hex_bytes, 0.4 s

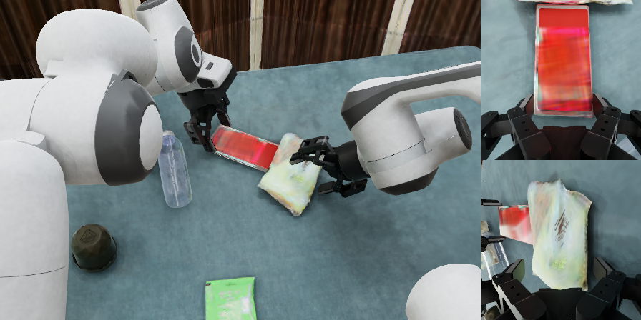R 136 842 623, -64 72 26, 67 69 -27, 85. L -48 860 744, 32 94 -14, -39 0 -92, 70. Camera 887, 0 79 62, 100 0 0

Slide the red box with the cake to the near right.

7FF8078008008008000038B986384980577B807666
